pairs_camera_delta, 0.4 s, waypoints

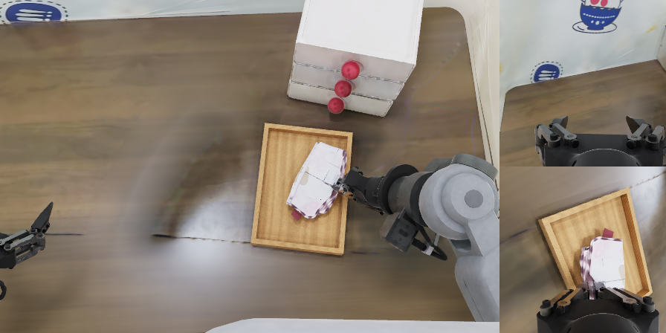R 150 36 1057, -37 -2 93, -80 -50 -33, 9. L -328 45 878, 22 -61 76, 96 25 -8, 89. Camera 1073, 0 -27 -96

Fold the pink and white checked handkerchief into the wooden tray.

R: position x=-15 y=+1 z=+9 rotation rx=+0.0 ry=+0.6 rz=-1.1 grip=-9
